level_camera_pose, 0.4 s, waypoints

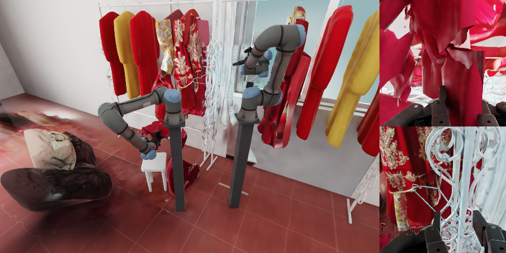R 395 402 1698, -63 36 69, 74 0 68, 39. L -288 958 1483, 32 -19 93, -14 -98 -15, 24. Camera 1756, -1 52 85, 100 2 0
R599600675437536569574500568039 L428740621532481593486402485024

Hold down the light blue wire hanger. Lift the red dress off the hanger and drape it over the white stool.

L399751608495484599495401484000
